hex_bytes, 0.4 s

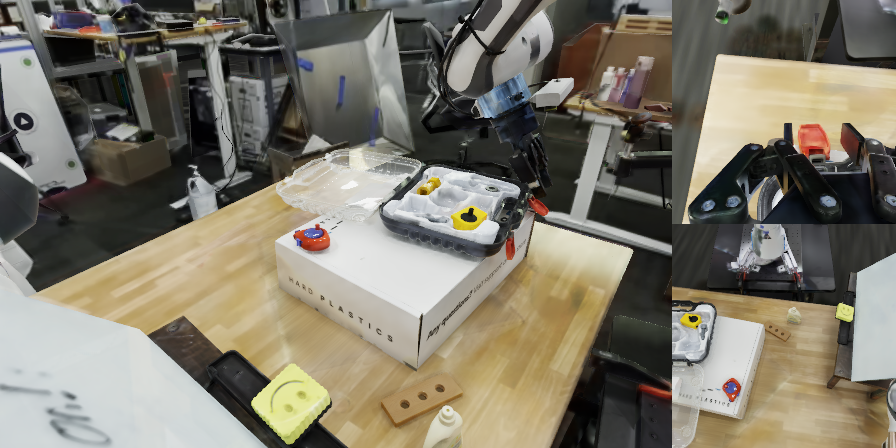R 389 365 759, 44 85 -30, -56 0 -83, 46. Camera 538, -1 50 87, 100 3 0

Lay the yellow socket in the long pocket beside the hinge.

6DBA6A6C27D35BD884389
